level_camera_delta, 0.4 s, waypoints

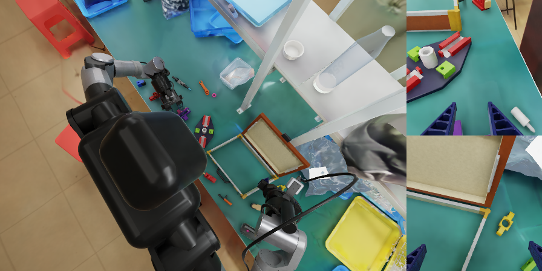R 304 801 -28, 37 81 47, 80 -1 -60, 103. L -126 973 327, 46 43 -78, -87 3 -50, 34. Camera 1044, 0 97 23, 100 0 0

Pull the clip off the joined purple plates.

L470519579514482514501
